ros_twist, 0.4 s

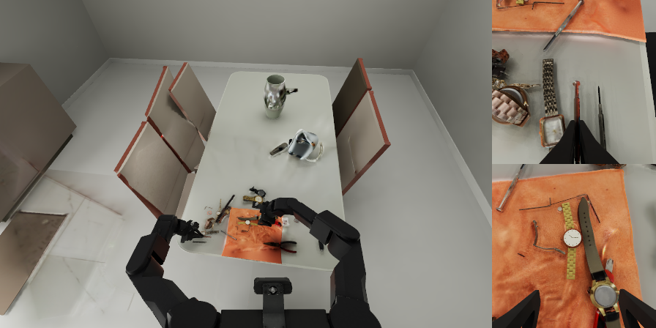R 525 9 69, 9 53 -84, 98 -18 0, 65. L 451 317 21, -1 -73 -68, -100 3 -2, 4. Camera -53 43 1200, 64 3 -77, 1 -100 -3

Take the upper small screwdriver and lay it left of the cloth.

right_twist: {linear: {x: 0.014, y: -0.004, z: -0.016}, angular: {x: 0.02, y: -0.01, z: -0.02}}
right_gripper: {position: 0.066}
left_twist: {linear: {x: -0.002, y: 0.009, z: -0.021}, angular: {x: 0.02, y: 0.05, z: 0.01}}
left_gripper: {position: 0.000}
